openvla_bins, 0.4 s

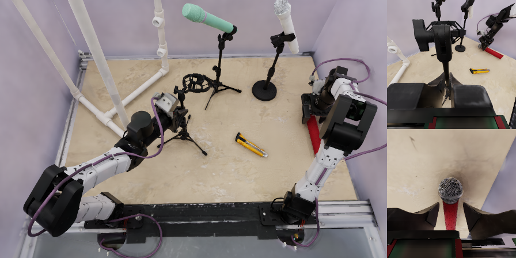R 492 -37 1087, -2 32 95, 100 -1 2, 66. L -33 -67 898, 66 -62 41, 75 57 -34, 9. Camera 964, 0 -48 -88

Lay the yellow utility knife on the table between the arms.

114 110 88 131 120 117 188 128 128 128 128 128 128 0
